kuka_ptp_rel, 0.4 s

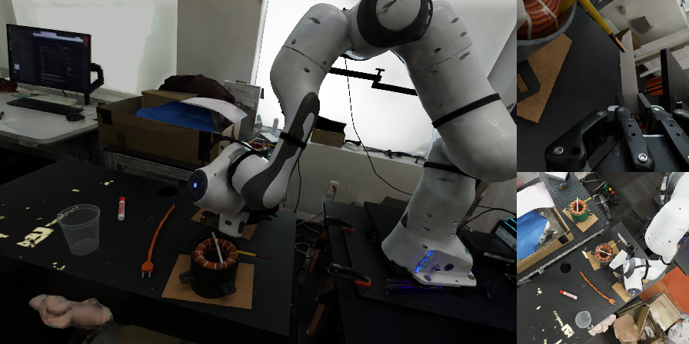R joints -10 42 17 -118 -47 102 -72, 383 -94 101, -51 -66 -55, -67 -10 74, 19. Camera 406 577 572, 6 -90 -44, -98 -14 16

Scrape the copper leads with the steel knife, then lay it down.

PTP_REL {A1 0.55, A2 2.36, A3 -0.46, A4 2.84, A5 -0.04, A6 -0.31, A7 -0.50}
GRIP(0.0)
